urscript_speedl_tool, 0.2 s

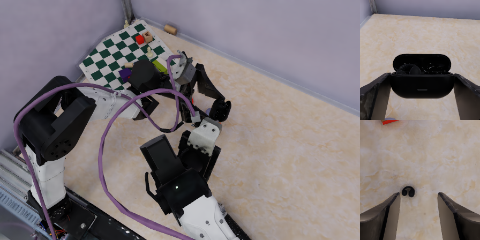R 67 608 162, 50 59 64, 84 -13 -53, 43. L 98 547 273, 92 -12 -38, -38 -2 -92, 69. Camera 753, 1 92 40, 100 -1 0

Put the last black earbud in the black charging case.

speedl(in_tool([-0.110, -0.043, 0.015, -0.17, 0.36, 0.21]), a=5) # right
rq_move(130) # right
speedl(in_tool([0.000, 0.000, 0.000, 0.00, 0.00, 0.00]), a=5) # left
rq_move(174) # left
